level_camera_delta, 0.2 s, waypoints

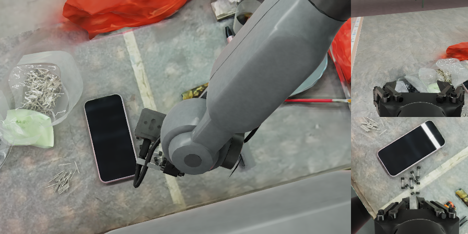R -8 1047 136, -13 99 3, 29 0 96, 16. L -386 872 83, 0 60 80, 100 -2 1, 89. Camera 1092, 0 98 19, 100 0 0

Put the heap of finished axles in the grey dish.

R492501495500499500500
